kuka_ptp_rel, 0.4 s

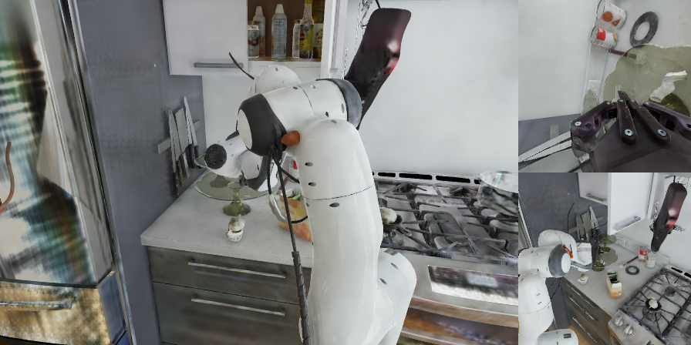R joints 34 19 -28 -110 -94 155 18, 753 55 173, 80 -40 -45, -49 2 -87, 1. Camera -383 252 631, 91 -19 -38, -21 -98 0

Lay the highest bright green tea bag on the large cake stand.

PTP_REL {A1 0.09, A2 0.58, A3 -0.19, A4 -0.02, A5 -0.61, A6 0.25, A7 0.93}
GRIP(16.1)
